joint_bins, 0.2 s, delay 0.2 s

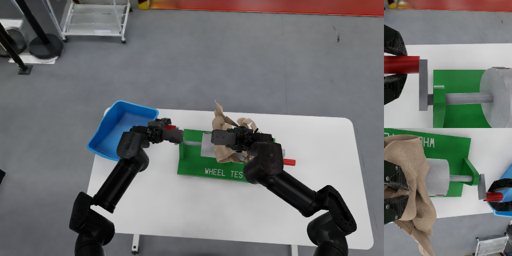R joints -62 -36 58 -105 16 58 65, 598 -114 232, 45 28 -85, 89 -12 43, 11. L joints -59 23 -54 -66 -29 16 -55, 694 123 132, 51 -28 -81, -82 11 -55, 27. Camera 79 2 1354, 45 2 -89, -1 -100 -2

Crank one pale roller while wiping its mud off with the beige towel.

128 129 128 129 128 128 128 0 131 124 126 140 128 121 138 0
